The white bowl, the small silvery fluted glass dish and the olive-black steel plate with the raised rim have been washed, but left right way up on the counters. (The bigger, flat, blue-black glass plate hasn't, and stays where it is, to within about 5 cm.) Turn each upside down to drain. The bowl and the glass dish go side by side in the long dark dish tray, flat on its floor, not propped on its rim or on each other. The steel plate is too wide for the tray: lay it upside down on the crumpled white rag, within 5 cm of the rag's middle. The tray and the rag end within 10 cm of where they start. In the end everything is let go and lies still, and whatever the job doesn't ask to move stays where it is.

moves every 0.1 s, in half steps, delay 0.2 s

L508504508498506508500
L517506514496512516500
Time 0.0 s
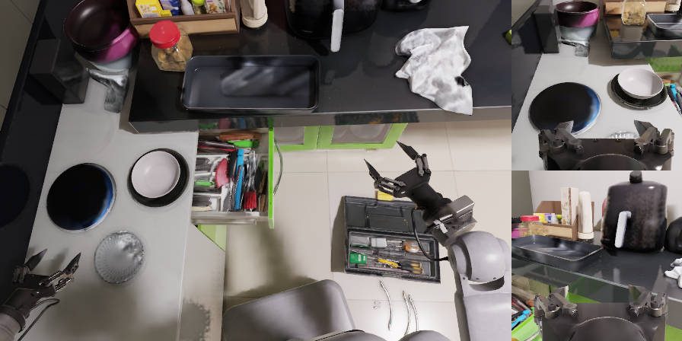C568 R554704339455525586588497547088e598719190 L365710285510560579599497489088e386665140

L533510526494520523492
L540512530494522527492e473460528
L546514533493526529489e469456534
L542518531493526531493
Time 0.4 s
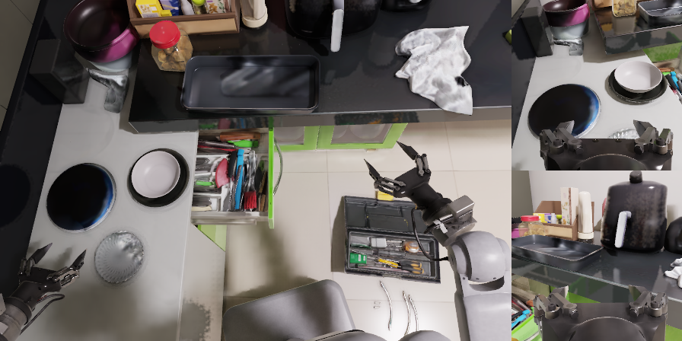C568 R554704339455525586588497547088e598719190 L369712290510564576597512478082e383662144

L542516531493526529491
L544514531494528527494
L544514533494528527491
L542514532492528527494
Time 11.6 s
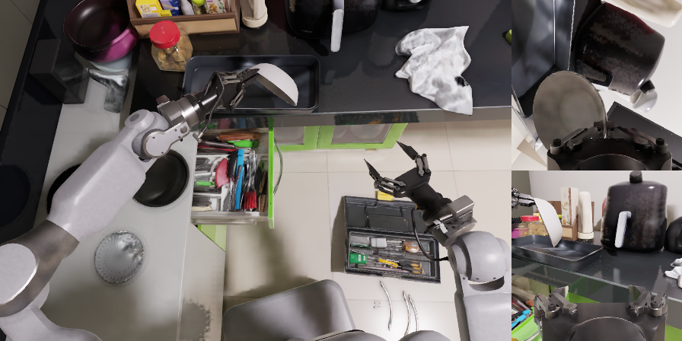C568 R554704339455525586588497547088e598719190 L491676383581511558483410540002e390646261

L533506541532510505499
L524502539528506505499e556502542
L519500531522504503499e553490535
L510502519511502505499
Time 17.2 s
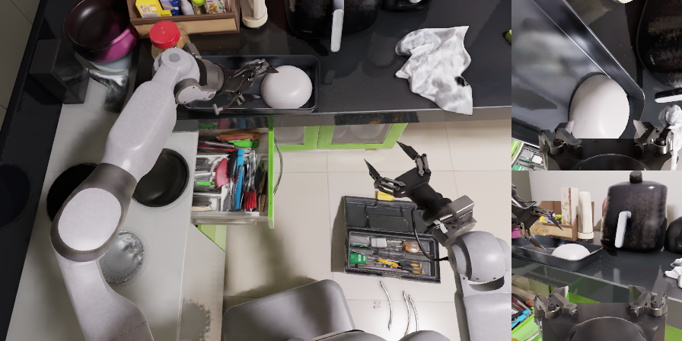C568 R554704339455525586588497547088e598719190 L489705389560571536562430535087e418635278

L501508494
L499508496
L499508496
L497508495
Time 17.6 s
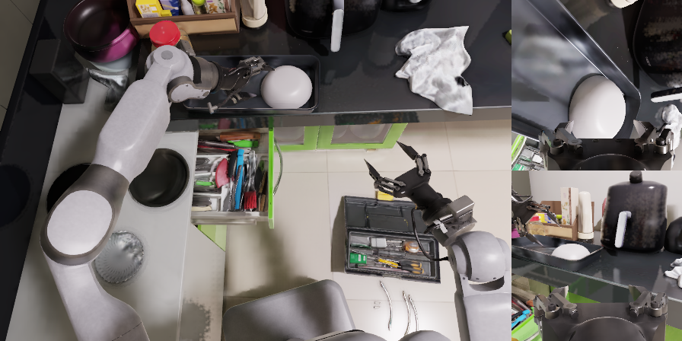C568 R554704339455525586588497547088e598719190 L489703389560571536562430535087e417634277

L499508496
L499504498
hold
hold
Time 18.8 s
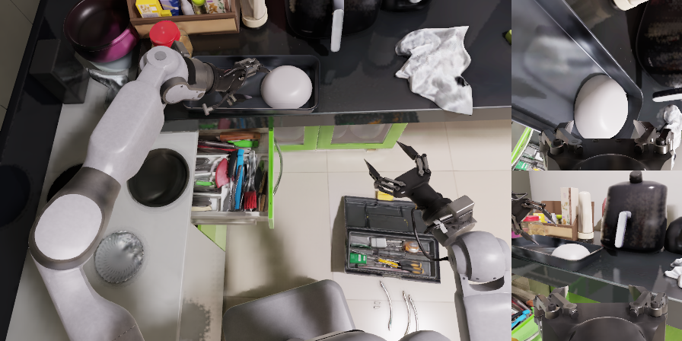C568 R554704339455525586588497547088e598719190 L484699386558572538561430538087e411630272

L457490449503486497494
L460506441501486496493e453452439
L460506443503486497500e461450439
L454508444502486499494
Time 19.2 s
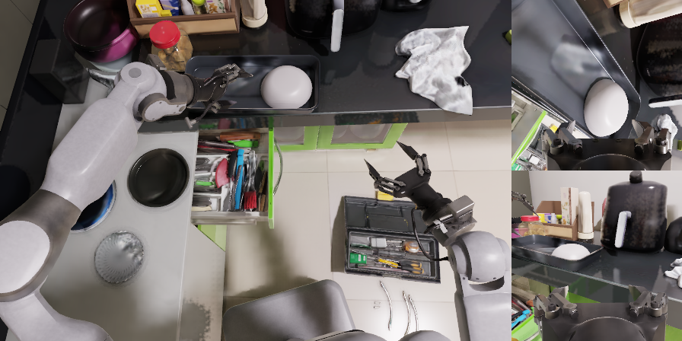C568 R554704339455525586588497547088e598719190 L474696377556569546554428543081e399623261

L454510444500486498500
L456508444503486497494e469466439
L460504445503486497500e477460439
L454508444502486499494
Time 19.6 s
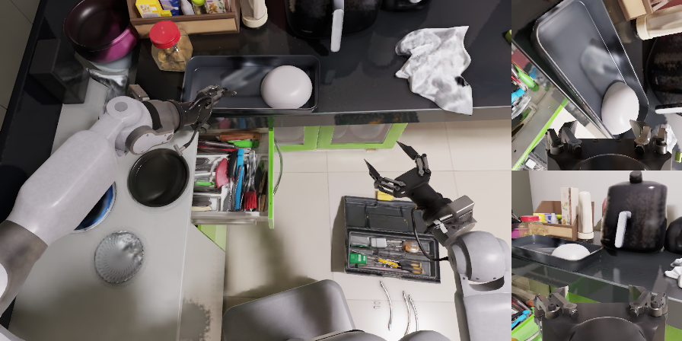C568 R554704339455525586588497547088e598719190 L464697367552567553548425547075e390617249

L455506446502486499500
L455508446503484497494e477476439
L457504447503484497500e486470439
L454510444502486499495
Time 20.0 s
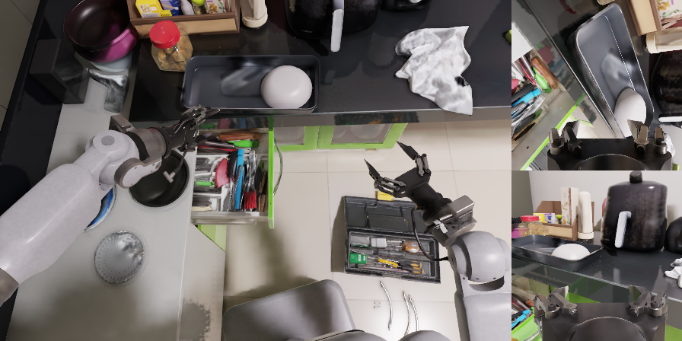C568 R554704339455525586588497547088e598719190 L455698357547565560541424550069e384613237

L458510445503486497500
L462514442503486497495e487484441
L466514443502488499500e494478445
L462518442502488500495
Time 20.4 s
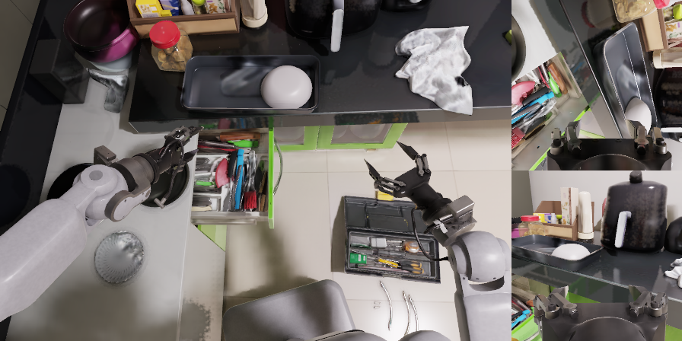C568 R554704339455525586588497547088e598719190 L445701347541562566534422553064e380611225

L462516444502486499500
L464516442503486497495e494488445
L466514443505488497500e504478450
L462520442502488499495
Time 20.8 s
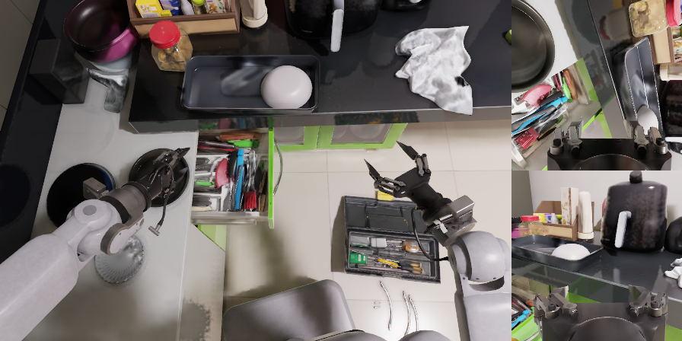C568 R554704339455525586588497547088e598719190 L438704336535561571528421554058e377610213

L462520442502486499500
L462516444502486499495e507482452
L466514443503488497500e521466462
L460518441502488499495
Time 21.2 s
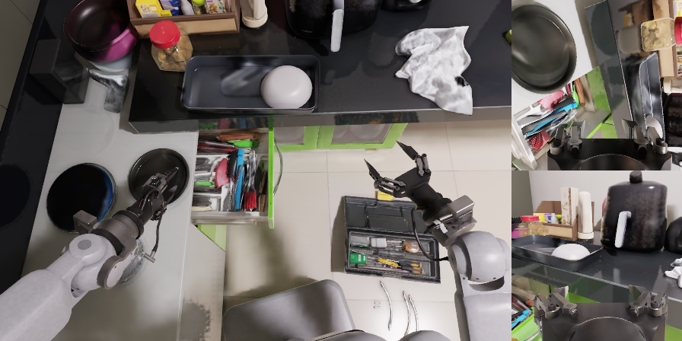C568 R554704339455525586588497547088e598719190 L431708326529559575523419555054e377609204

L460520441502486499500
L462516444504486499495e526466477
L464516444504486499500e540448495
L459522439500486500495
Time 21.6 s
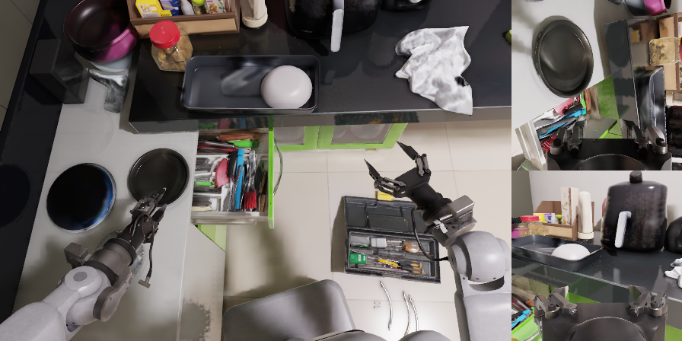C568 R554704339455525586588497547088e598719190 L422711314523556580516417553048e380604195

L459522439500486498500
L460518443502486499495e532464512
L460518443502484499500e537458534
L459526439500486502500
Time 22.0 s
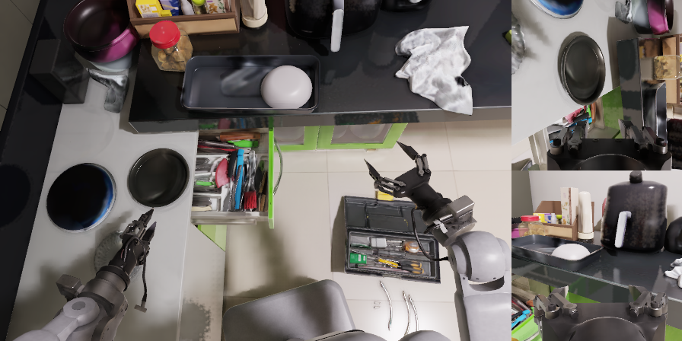C568 R554704339455525586588497547088e598719190 L415714303515553583510415552043e385598194

L459526439500486500500
L459520441502486499495e516486539
L458518443504486499495e516486555
L459528437500486500494
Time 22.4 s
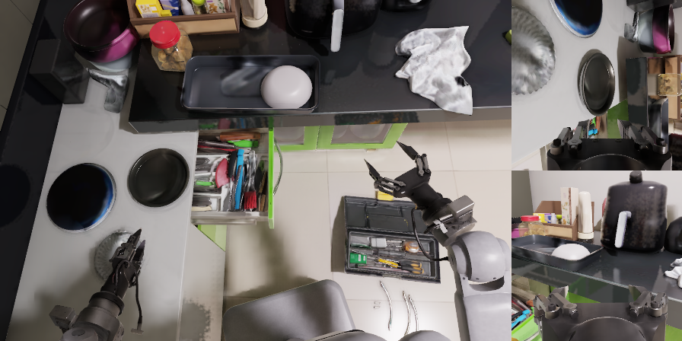C568 R554704339455525586588497547088e598719190 L407717292507551586505414551040e388594198

L459526437500484500500
L459522441500484500495e493512548
L460522441500486500500e492516562
L461528437500488500495
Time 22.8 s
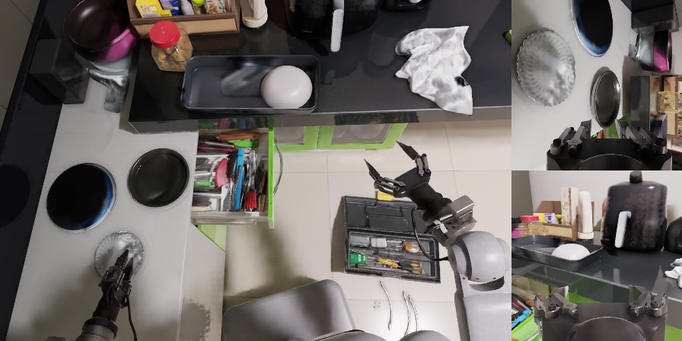C568 R554704339455525586588497547088e598719190 L399721281498549587500413549033e388595206

L457526438502486500500
L458534443502484500495e464550529
L465540447502486500500e457560518
L478548456500488500495
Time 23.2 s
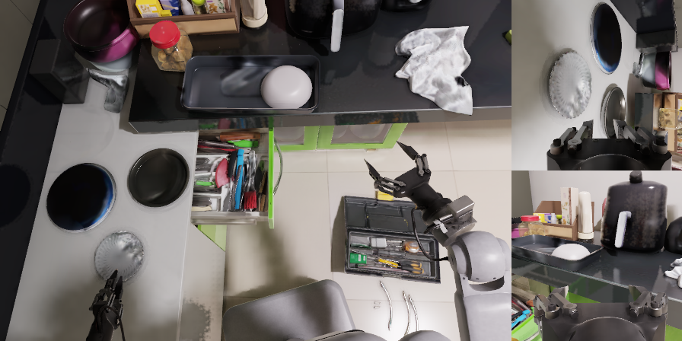C568 R554704339455525586588497547088e598719190 L392725270490547588496412547028e383602212

L483546469500490500500
L488536481502492500500
L492520490e482534508
L494516492e487528513
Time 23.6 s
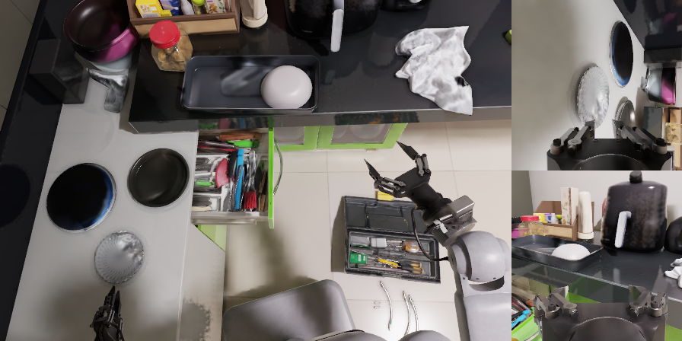C568 R554704339455525586588497547088e598719190 L388734263484547587493412546023e376612212

L496520491500498500500
L494518490
L494514492502496500500
L493512494
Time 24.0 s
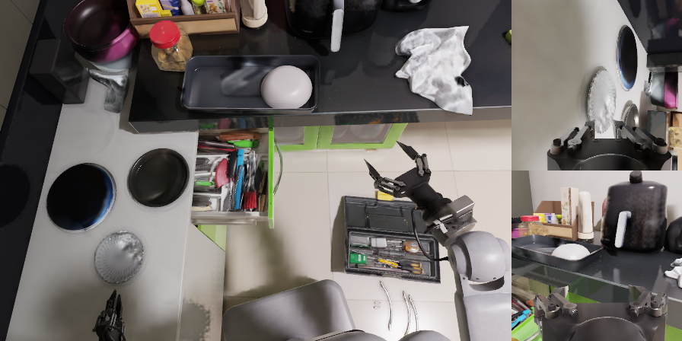C568 R554704339455525586588497547088e598719190 L388738261483547587491412546023e372618211

L495512495502496500500e491522504
L495510495e492522506
L497512495
L497506497
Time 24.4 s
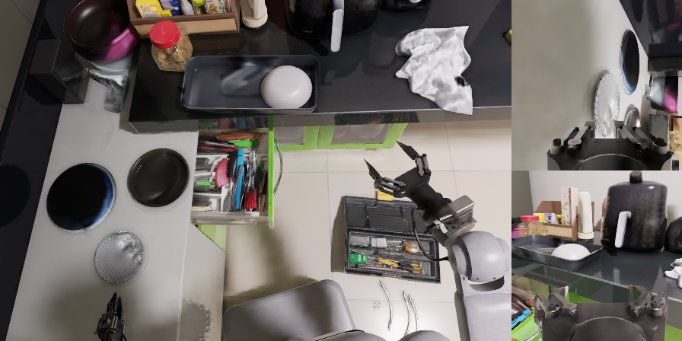C568 R554704339455525586588497547088e598719190 L387740260481546587490411545023e370622210

L496502499
hold
hold
hold
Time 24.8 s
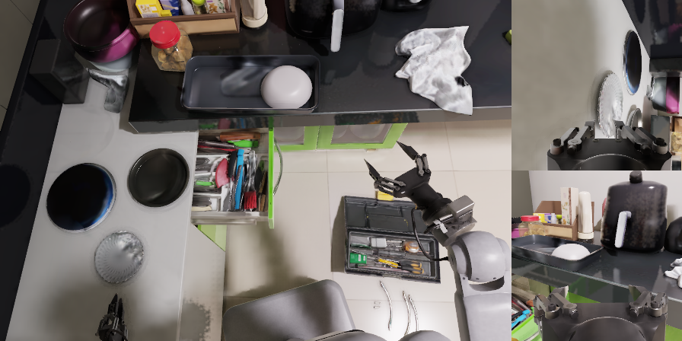C568 R554704339455525586588497547088e598719190 L387741259480546587491411545023e370624209

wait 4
L495512521
L490524541
L488524549
L489520545e493520511
L492514535e498514524
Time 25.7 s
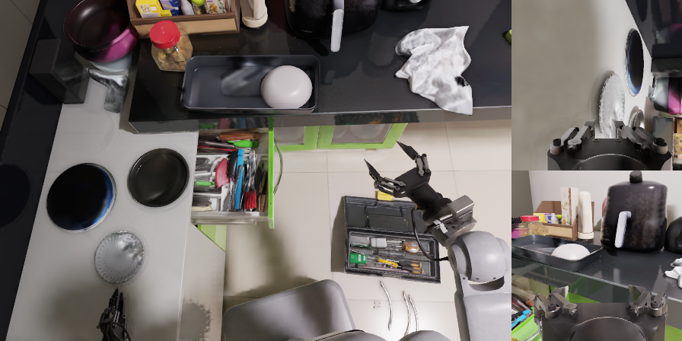C568 R554704339455525586588497547088e598719190 L385745265481546587491411545023e369625209

L495512530
L496510526
L494508525
L497506514e502508527
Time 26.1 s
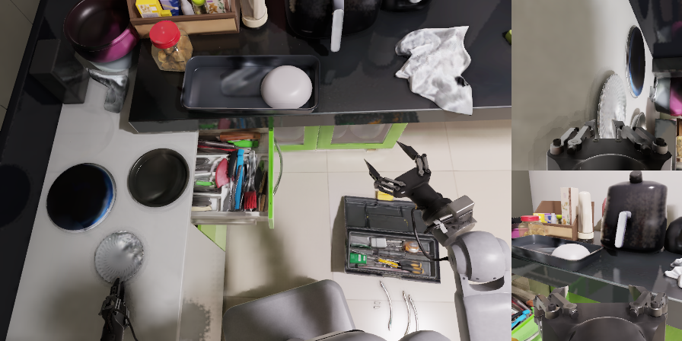C568 R554704339455525586588497547088e598719190 L384747271481546587491411545023e368628211

L497506503e502508533
L502508499500500500487
L500508498500498500487
L500504500500500500481
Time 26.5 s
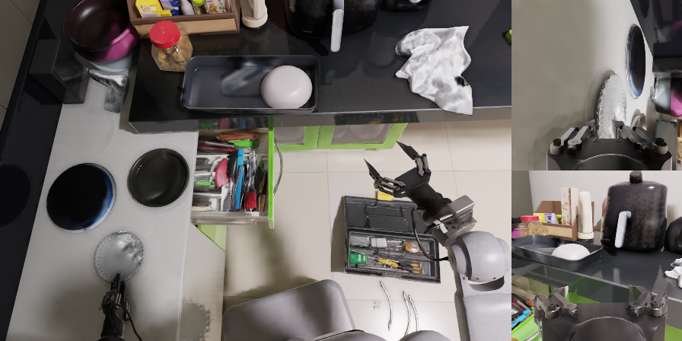C568 R554704339455525586588497547088e598719190 L383749273480545587491411544020e368629214

L500502502500500500487e503500513
L500500502500500500491e503498513
L502500500500500500491
L500500500500500500491
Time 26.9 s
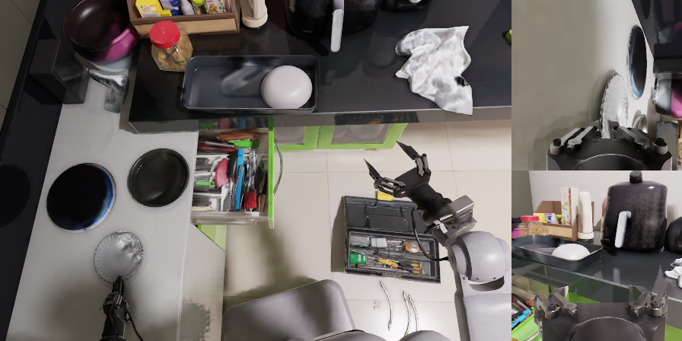C568 R554704339455525586588497547088e598719190 L383749273480545587490411544010e368630214

L500484500
L500468498
L502442499
L503430495
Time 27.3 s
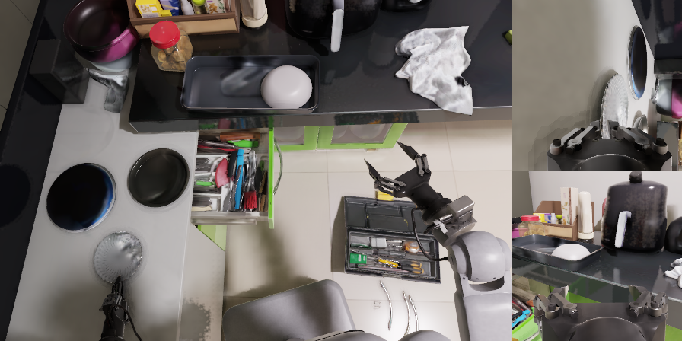C568 R554704339455525586588497547088e598719190 L383747273480546587490411545010e370626217

L504418493
L503412488
L501444494
L500478498
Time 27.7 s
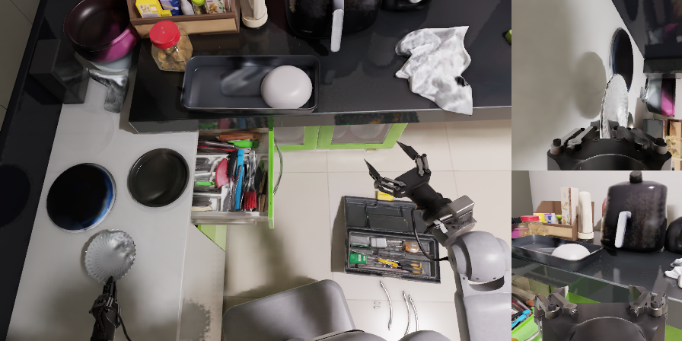C568 R554704339455525586588497547088e598719190 L384734271480546587490411545010e376615222

L500496500
L501496502
L501496502
L501496502
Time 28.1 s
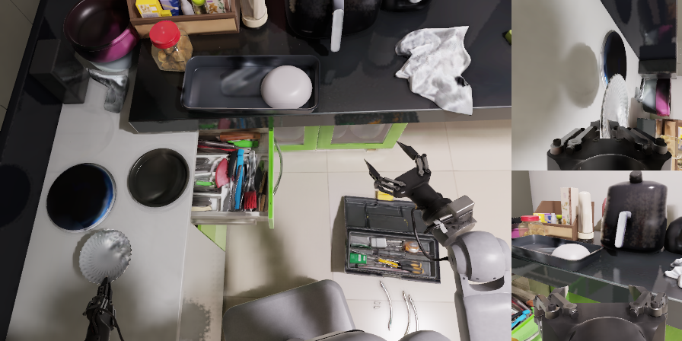C568 R554704339455525586588497547088e598719190 L384729271480545587490411544010e382608224

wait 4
L505486514502500492491
L512474528504498482491
L517460543507498471491
L522452553509498463491e544438471
L519444558508498465491e549436468
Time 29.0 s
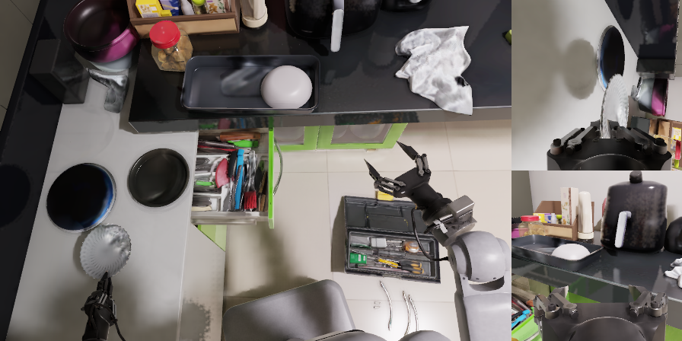C568 R554704339455525586588497547088e598719190 L386725275485546588477412542010e386602223

L519442558506496465491
L521442558506498465491
L523442559507500463491
L521444558505498462491e532462450
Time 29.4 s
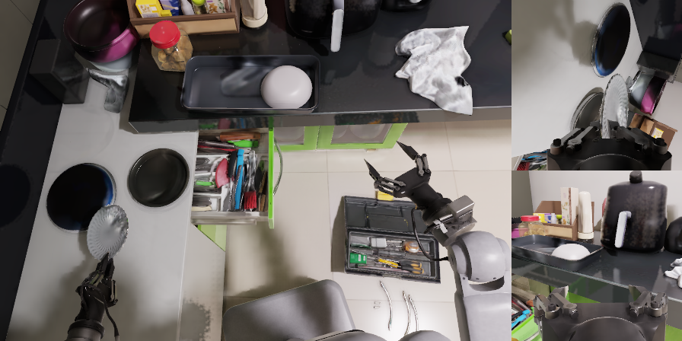C568 R554704339455525586588497547088e598719190 L390716285493545589455419538010e394592219

L521446560502498464491e524468442
L526446564504500464491
L528454562502500466491
L533464561500500465491e477508439
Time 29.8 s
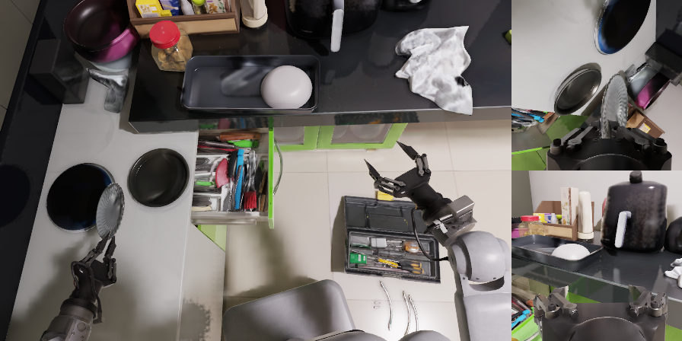C568 R554704339455525586588497547088e598719190 L395706296504544590433434535010e400585211

L537464562502500466491e466520445
L535468562500500465491
L535470562498500465491
L535472562498502467491e450542461
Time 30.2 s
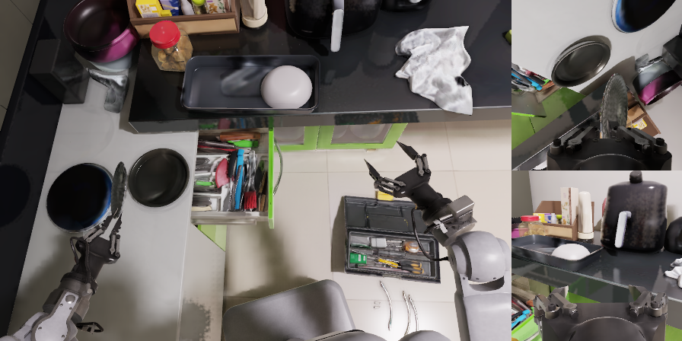C568 R554704339455525586588497547088e598719190 L402700309515542589416457534010e396588201

L537474560496502466491e435558452
L534464564498500465491
L536464564498500467491
L535472562494500466491e456550502
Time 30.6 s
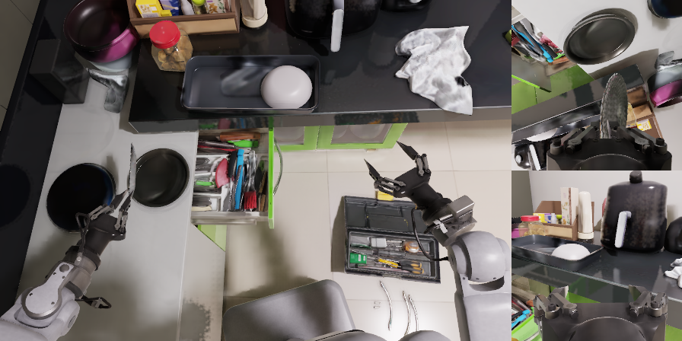C568 R554704339455525586588497547088e598719190 L409695320525541588408481535010e387595197

L535474560492502465491e459548509
L535468562492500465491
L535472562490500465491
L535474560490502465491
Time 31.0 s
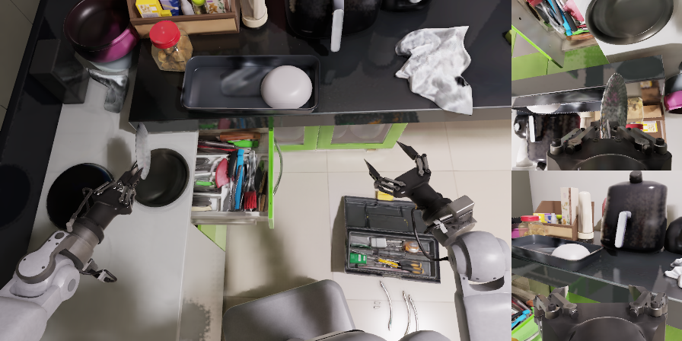C568 R554704339455525586588497547088e598719190 L415691330533540586406503535010e381602198

L533474559489502467491
L533474559487500468491
L535474560487502468491
L535476562487502468491
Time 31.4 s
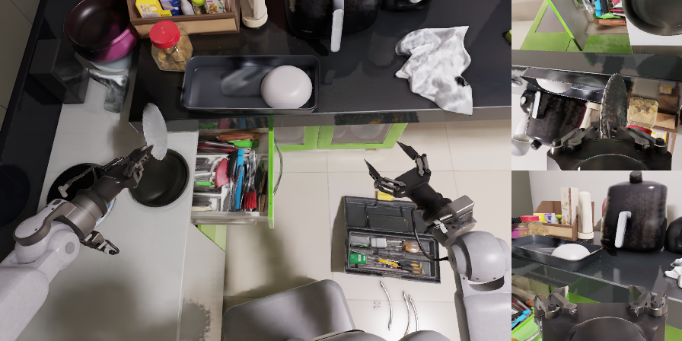C568 R554704339455525586588497547088e598719190 L423686343544538582411533532010e378607208

L533482561485500468491
L537490560483502469491
L539498561483502469491
L537500562485500470491
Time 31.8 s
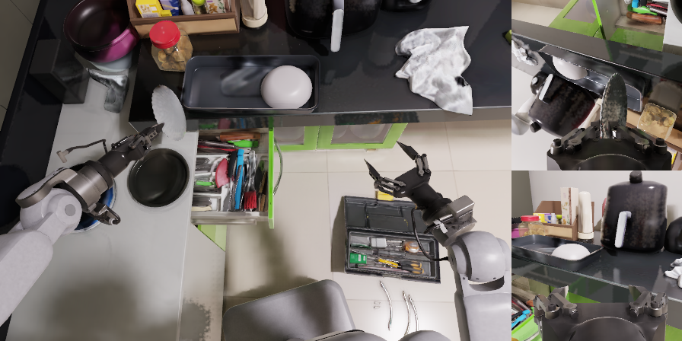C568 R554704339455525586588497547088e598719190 L431683355553537577422556527010e380609220

L537504562483500469491
L537504560480502471491
L537502562480502471491
L536500564480502471491
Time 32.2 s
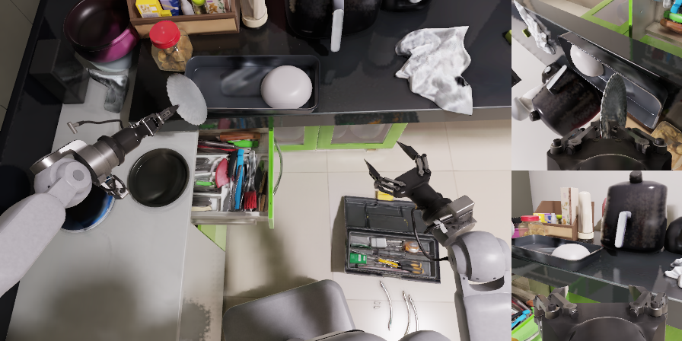C568 R554704339455525586588497547088e598719190 L438684365560535572434573519010e383612233

L537502562480502473491
L535502562480500473491
L534502564480500473491e526544564
L519502540487500485491
